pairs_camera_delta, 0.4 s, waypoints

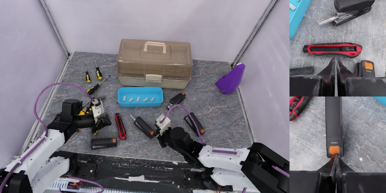R 51 180 832, -65 -29 70, 70 -59 41, 0. L -169 125 811, 85 -2 53, 34 79 -52, 0. Camera 854, 1 -55 -83

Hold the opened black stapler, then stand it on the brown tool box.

R: position x=+4 y=-17 z=-34 rotation rx=-0.4 ry=+0.5 rz=-0.6 | L: position x=+0 y=+1 z=+0 rotation rx=+0.1 ry=+0.1 rz=-0.6
